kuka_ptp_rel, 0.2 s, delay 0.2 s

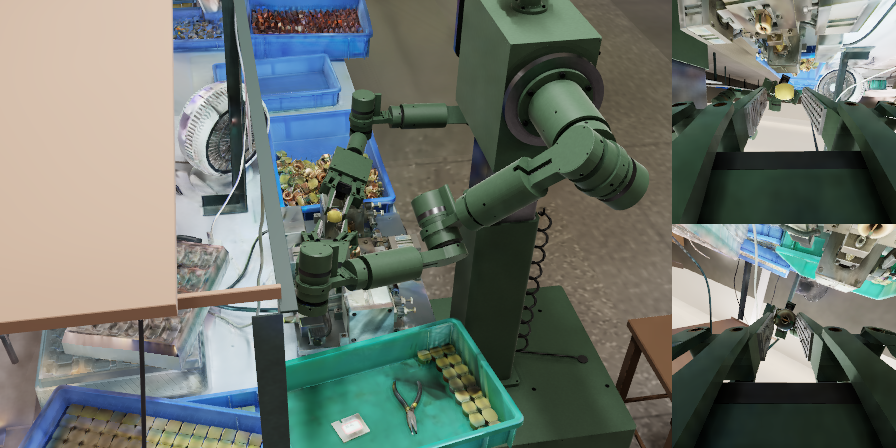R joints 100 -123 93 85 58 -70 -107, 392 56 218, 32 95 5, -89 32 -33, 29. L joints -128 -111 61 -76 -45 127 -97, 411 125 229, -24 -93 -27, 97 -23 -7, 45. Camera 616 1510 1346, -12 -77 -62, -99 15 0

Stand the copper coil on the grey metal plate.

R: PTP_REL {A1 0.08, A2 0.03, A3 0.03, A4 -0.06, A5 0.02, A6 0.01, A7 -0.01}
R: GRIP(17.6)
L: PTP_REL {A1 0.00, A2 0.00, A3 -0.05, A4 0.03, A5 0.02, A6 0.01, A7 -0.08}
L: GRIP(46.2)
